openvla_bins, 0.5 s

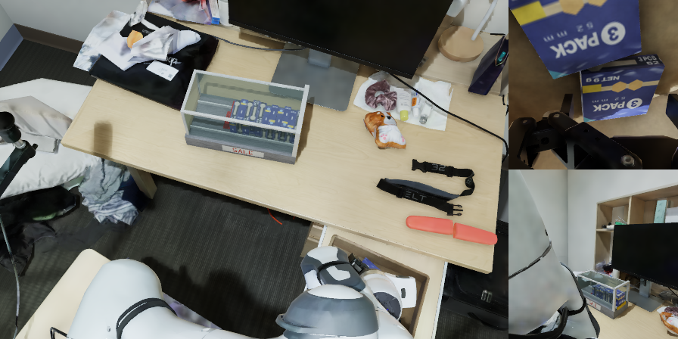R 305 277 1162, 18 4 98, -70 -69 16, 88. Camera 1122, 0 -43 -90

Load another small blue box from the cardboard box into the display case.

128 129 130 128 128 128 255
